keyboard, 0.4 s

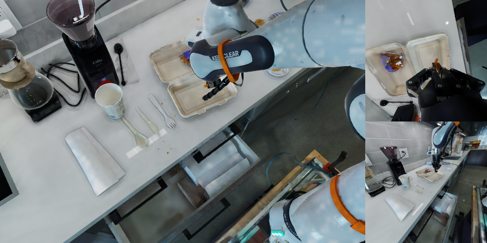R 98 756 527, 0 100 0, 23 0 -97, 9. Camera 836, 0 89 45, 100 0 0

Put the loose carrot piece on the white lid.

> d53 r4 w27 x9
